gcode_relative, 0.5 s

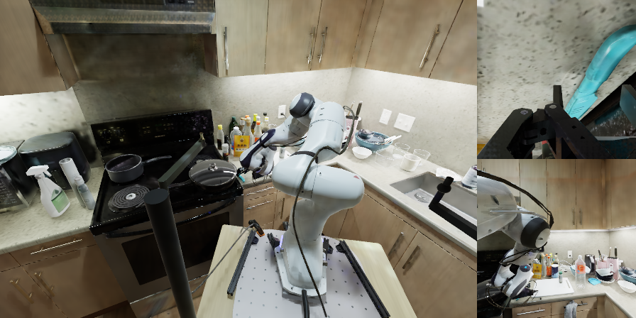R 585 290 29, 33 51 -79, -74 66 12, 57. Camera -523 156 811, 85 12 -52, 13 -99 0

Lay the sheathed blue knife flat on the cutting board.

G91 G1 X0.8 Y0.9 Z-0.7 A0.0 B0.0 C0.0 S56.2
